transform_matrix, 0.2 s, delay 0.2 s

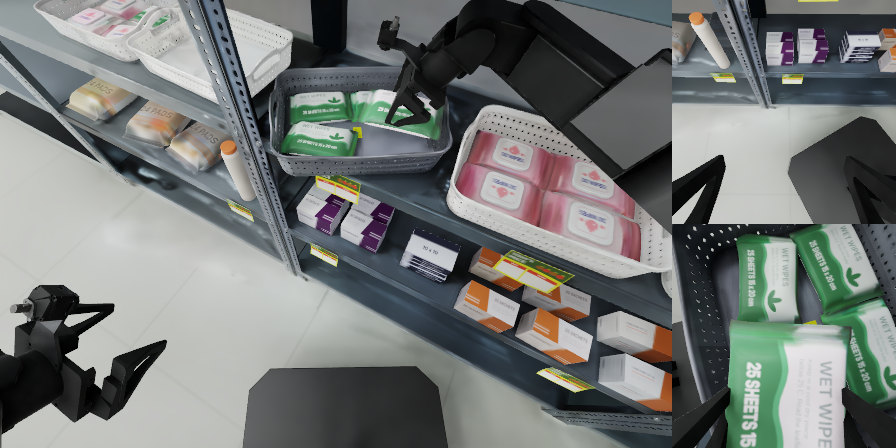R 665 -86 105, 14 51 -85, 96 -27 0, 72. L 299 292 61, 62 -34 -71, -50 -87 -1, 93. Base. Camera 219 25 466, 50 -1 -87, -1 -100 0
right matrix: 0.233 0.962 0.140 0.665 0.817 -0.272 0.509 -0.086 0.528 -0.005 -0.849 0.105; gripper: 0.072
left matrix: 0.613 -0.496 0.615 0.299 -0.358 -0.868 -0.344 0.292 0.705 -0.009 -0.709 0.061; gripper: 0.093
base: 0.000 0.000 0.000

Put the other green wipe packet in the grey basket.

right matrix: 0.221 0.966 0.135 0.670 0.822 -0.259 0.507 -0.080 0.525 -0.001 -0.851 0.100; gripper: 0.066
left matrix: 0.612 -0.496 0.616 0.299 -0.357 -0.868 -0.344 0.292 0.705 -0.009 -0.709 0.061; gripper: 0.095
